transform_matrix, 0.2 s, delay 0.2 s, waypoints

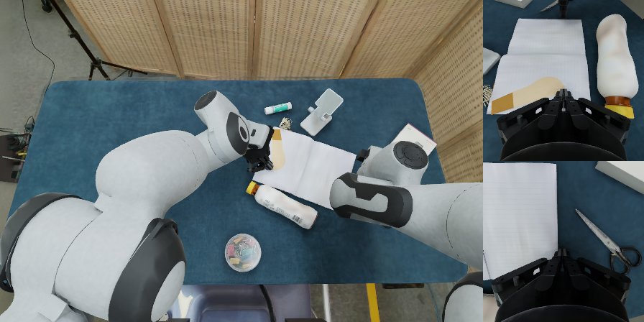R 461 -356 22, 0 0 -100, -37 -93 0, 1. L 558 -102 27, -21 -53 -82, -93 36 0, 1. Camera 245 -13 868, 36 0 -93, 0 -100 0
right matrix: 0.930 -0.368 0.000 0.461 -0.368 -0.930 0.005 -0.356 -0.002 -0.004 -1.000 0.022; gripper: 0.001
left matrix: -0.296 -0.932 -0.210 0.558 -0.764 0.363 -0.533 -0.102 0.573 0.003 -0.819 0.027; gripper: 0.001

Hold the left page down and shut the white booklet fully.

right matrix: 0.931 -0.365 0.000 0.465 -0.365 -0.931 0.004 -0.347 -0.001 -0.004 -1.000 0.025; gripper: 0.000
left matrix: -0.300 -0.930 -0.213 0.558 -0.765 0.368 -0.528 -0.102 0.569 0.005 -0.822 0.016; gripper: 0.000
